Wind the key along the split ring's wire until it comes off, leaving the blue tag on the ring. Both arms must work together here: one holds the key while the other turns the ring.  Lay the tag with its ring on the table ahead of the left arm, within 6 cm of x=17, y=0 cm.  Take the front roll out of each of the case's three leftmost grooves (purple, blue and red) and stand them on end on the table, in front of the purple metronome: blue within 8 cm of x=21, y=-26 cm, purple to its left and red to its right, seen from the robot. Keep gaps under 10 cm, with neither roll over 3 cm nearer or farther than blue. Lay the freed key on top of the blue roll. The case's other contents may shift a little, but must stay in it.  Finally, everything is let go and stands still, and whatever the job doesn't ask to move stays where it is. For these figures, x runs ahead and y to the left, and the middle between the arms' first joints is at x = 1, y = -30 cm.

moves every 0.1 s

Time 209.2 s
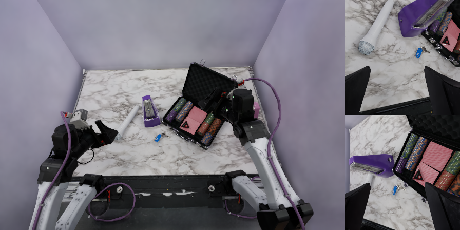C560 R534661357466547581579561499085 L428673333527550582589455497084

R489509504493502498460
R478519508486503496460
R478518509486504496466
R476520513484506494493
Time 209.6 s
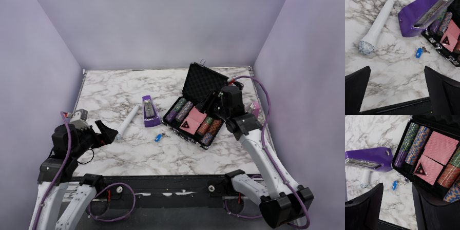C560 R528668359466558574582557492043 L428673333527550582589455497084

R479519514484509493500
R482506510489508495500
R479509513488508495500
R480515512485510494500
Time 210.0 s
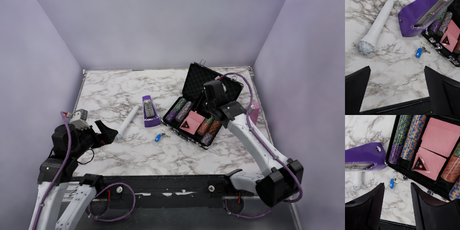C560 R520675362474572565584550479040 L428673333527550582589455497084

R482512510487508494500
R478516510485508494500
R478519508483508493500
R481511508487507494500
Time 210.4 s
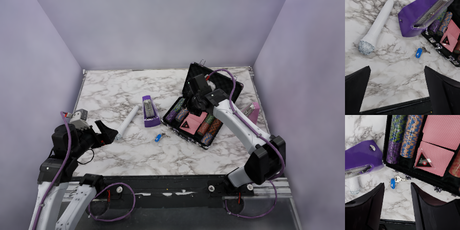C560 R512681366481583553585541468040 L428673333527550582589455497084

R478517508485507493500
R479521505482507492500
R483512505487506494500
R481518505485506493500
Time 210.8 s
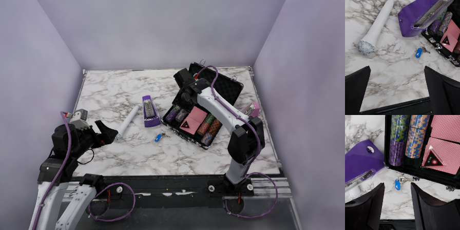C560 R504688370487591540586530458040 L428673333527550582589455497084

R482522500482506492500
R476522505480506492500
R474529504478506492500
R480533498476505492500
